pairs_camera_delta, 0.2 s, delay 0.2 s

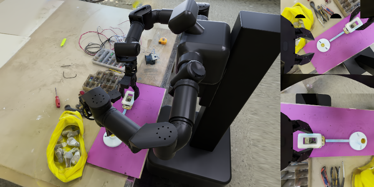R -71 27 1222, -4 75 66, -96 -21 18, 71. L -172 178 939, 0 65 76, 64 58 -50, 62. Camera 995, 0 -66 -75

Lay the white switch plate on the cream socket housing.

R: position x=-4 y=+19 z=-3 rotation rx=+0.7 ry=+0.3 rz=-0.4 grip=-41 | L: position x=+0 y=+0 z=+0 rotation rx=+0.1 ry=-0.1 rz=+0.0 grip=+1
